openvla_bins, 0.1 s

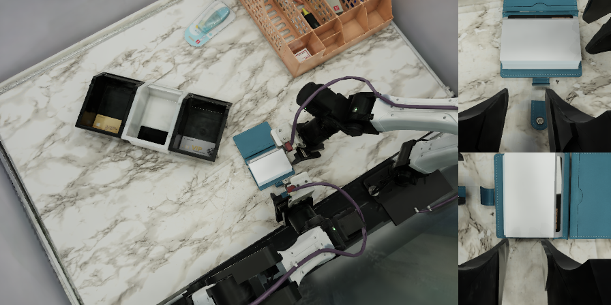R 157 5 1043, -63 52 59, -44 -85 28, 35. L 128 99 1022, -41 -67 62, 90 -42 14, 39. Camera 1062, 0 -25 -97

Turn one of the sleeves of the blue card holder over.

128 128 128 129 127 128 105 128 128 128 128 128 128 112
